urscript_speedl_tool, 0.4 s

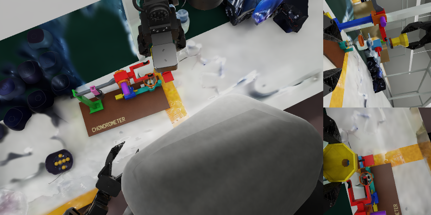R 3 576 282, 6 100 2, -99 6 -14, 69. L -108 752 12, 49 0 87, 85 22 -47, 50. Camera 873, 0 98 20, 100 0 0

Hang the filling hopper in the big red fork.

speedl(in_tool([0.007, 0.022, 0.002, 0.00, 0.00, 0.00]), a=5) # right
rq_move(180) # right
speedl(in_tool([0.000, 0.000, 0.000, 0.00, 0.00, 0.00]), a=5) # left
rq_move(113) # left
